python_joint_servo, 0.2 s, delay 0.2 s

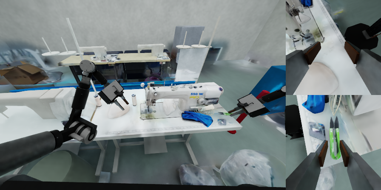R joints 150 -46 -89 -50 62 121 -88, 622 -631 51, 13 56 -82, 98 -22 0, 24. L joints -141 -104 109 -90 -57 123 47, 582 132 167, -22 -58 -79, -94 35 0, 51. Torso joints 458. Base. Head 0 37. Camera 126 -3 604, 79 3 -61, 2 -100 -2
right.servo_j([2.612, -0.801, -1.559, -0.876, 1.078, 2.105, -1.542])
right.gripper.move(0.024)
left.servo_j([-2.463, -1.812, 1.906, -1.569, -0.999, 2.150, 0.820])
left.gripper.move(0.051)
torso.move(0.458)
base.move(0.000, 0.000, 0.000)
head.move(0.000, 0.648)

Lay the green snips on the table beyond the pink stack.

right.servo_j([2.485, -0.822, -1.422, -1.231, 1.171, 2.194, -1.195])
right.gripper.move(0.007)
left.servo_j([-2.470, -1.777, 1.944, -1.568, -1.042, 2.113, 0.803])
left.gripper.move(0.050)
base.move(0.000, 0.000, -0.005)
